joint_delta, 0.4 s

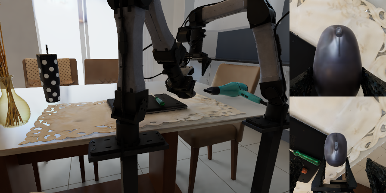R joints 25 107 99 -84 -7 80, 297 -106 168, -8 9 -99, -82 -57 1, 94. L joints -49 90 44 0 5 4, 249 -40 80, 37 -57 -73, -82 -57 3, 65. Camera -423 351 268, 92 -28 -26, -29 -96 0

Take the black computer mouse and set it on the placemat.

R501505503501502499499 L498501507561487502459
